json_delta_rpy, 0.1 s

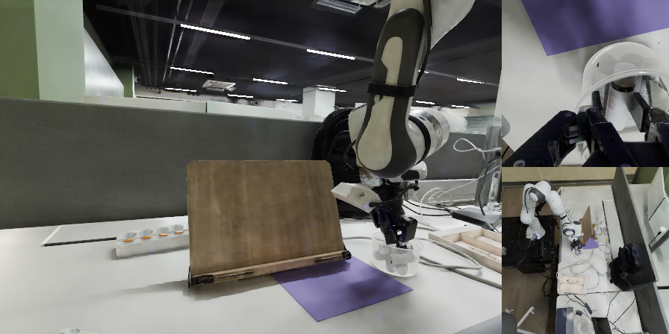R 434 -262 69, -7 -33 -94, 98 -22 0, 35. Camera 40 293 311, 92 -38 -11, -38 -92 4

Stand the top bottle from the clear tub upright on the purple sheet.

{"arm": {"grip": 0.40}}
